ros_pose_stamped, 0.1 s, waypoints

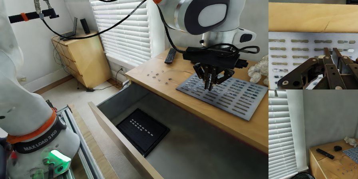R 559 -219 61, 1 -3 -100, -8 100 -3, 12. Camera 121 -403 407, 40 69 -60, 79 -60 -16
pose: {position: {x: 0.5595, y: -0.2188, z: 0.0606}, orientation: {x: -0.040, y: 0.999, z: -0.014, w: 0.006}}
gripper: {position: 0.0120}

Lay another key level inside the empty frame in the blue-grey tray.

pose: {position: {x: 0.5960, y: -0.2476, z: 0.0564}, orientation: {x: -0.052, y: 0.999, z: -0.005, w: 0.009}}
